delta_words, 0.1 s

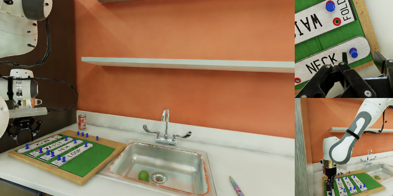R -589 349 670, -3 100 -1, -68 -2 -73, 46. Camera 532, 1 16 99, 100 -5 0

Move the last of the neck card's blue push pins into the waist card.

R right 2 down 19 away 7 tipaway 1 cw 1 tipright 1
